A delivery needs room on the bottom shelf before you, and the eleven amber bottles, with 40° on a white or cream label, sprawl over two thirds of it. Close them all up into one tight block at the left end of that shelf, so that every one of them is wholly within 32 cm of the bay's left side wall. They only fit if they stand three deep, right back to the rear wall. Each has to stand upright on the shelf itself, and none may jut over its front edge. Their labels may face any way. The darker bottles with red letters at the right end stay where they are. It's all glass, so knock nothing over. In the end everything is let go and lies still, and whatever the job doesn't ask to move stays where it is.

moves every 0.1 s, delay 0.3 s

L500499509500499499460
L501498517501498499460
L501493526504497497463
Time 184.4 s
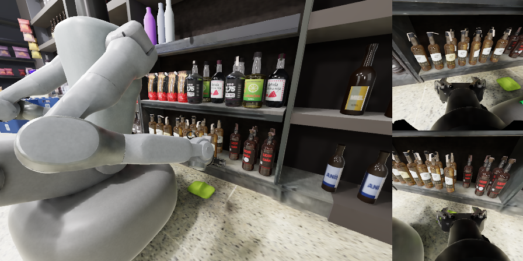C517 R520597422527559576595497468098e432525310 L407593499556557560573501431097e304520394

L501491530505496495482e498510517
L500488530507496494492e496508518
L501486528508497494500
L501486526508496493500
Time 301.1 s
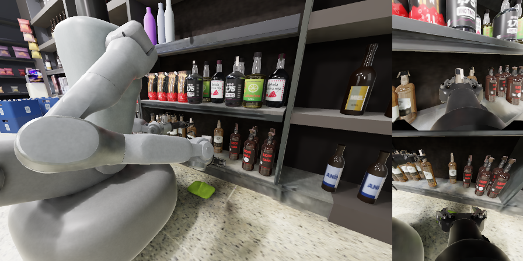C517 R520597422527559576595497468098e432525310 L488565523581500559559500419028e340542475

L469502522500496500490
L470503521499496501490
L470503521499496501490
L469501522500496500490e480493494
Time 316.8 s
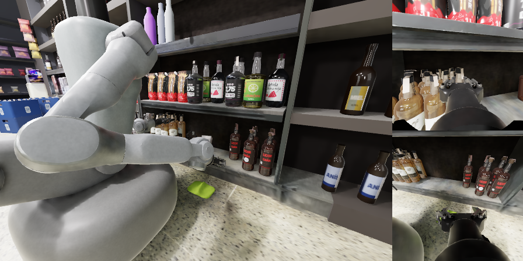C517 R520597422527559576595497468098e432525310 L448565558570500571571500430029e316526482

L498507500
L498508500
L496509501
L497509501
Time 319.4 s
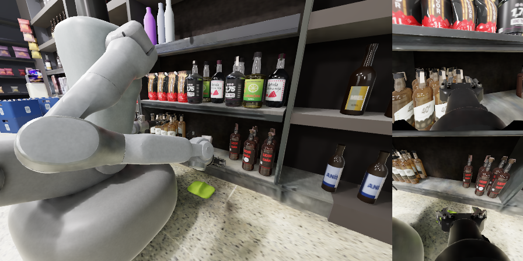C517 R520597422527559576595497468098e432525310 L436567549569499572572501431048e308522477

L484507483
L487507486e490497488
L485507485e489497485
L485508485
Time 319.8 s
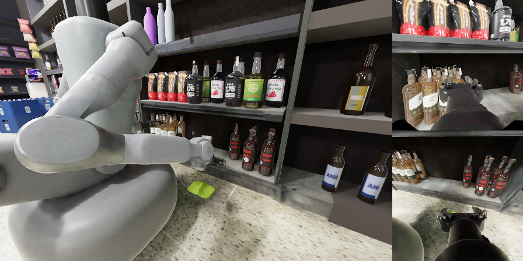C517 R520597422527559576595497468098e432525310 L428567540569499572572501431048e300519471

L488506488
L492506493
L493507494
L492506494e495501488
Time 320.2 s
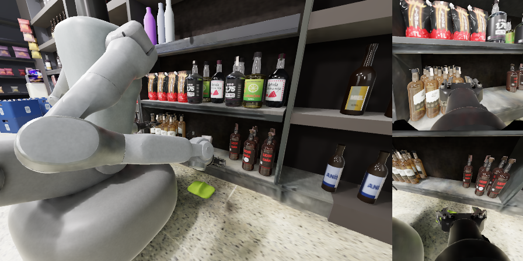C517 R520597422527559576595497468098e432525310 L423567535570499572572501430048e297517468

L491507493e494501486
L492507493
L493506493
L493506493
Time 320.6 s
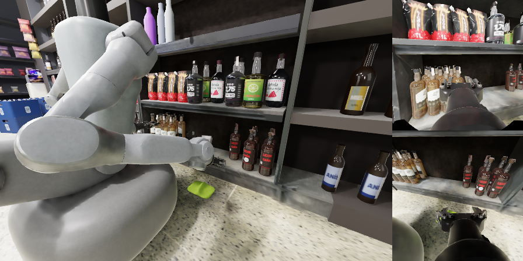C517 R520597422527559576595497468098e432525310 L421567533569499572572501431048e295516466

L494507495
L496507497e498502490
L497506499e498503491
L497507499
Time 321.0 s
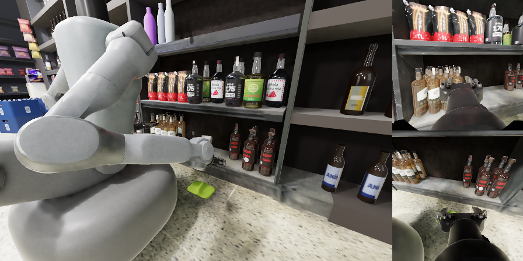C517 R520597422527559576595497468098e432525310 L419567531570499572572500430048e294516464

L498507498
L498507498
L498506498
L498504499
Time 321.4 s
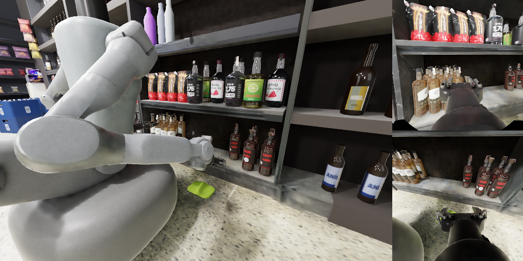C517 R520597422527559576595497468098e432525310 L419567531569499572572501431048e294516462

L499503499
hold
hold
hold
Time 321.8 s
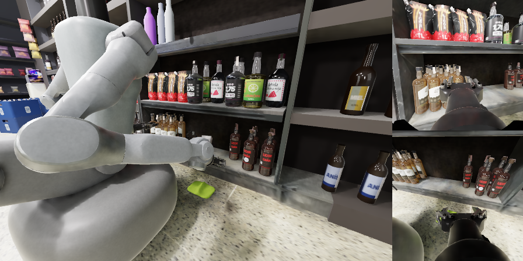C517 R520597422527559576595497468098e432525310 L419569531569500572572501431048e294516462

hold
hold
hold
hold
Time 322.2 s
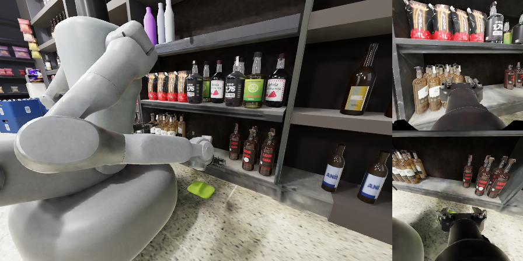C517 R520597422527559576595497468098e432525310 L419569531569501572572501431048e294516462

hold
hold
hold
hold
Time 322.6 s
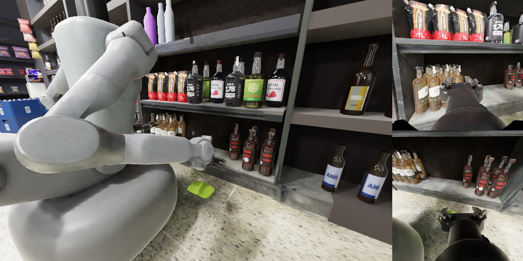C517 R520597422527559576595497468098e432525310 L419569531569501572572501431048e294516462

hold
hold
hold
hold
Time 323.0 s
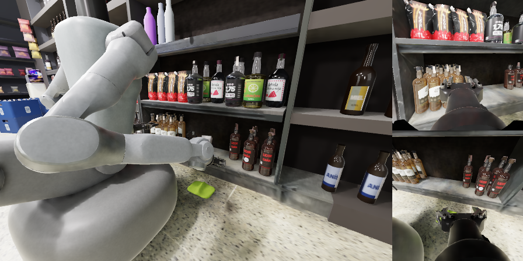C517 R520597422527559576595497468098e432525310 L419569531569501572572501431048e294516462

done
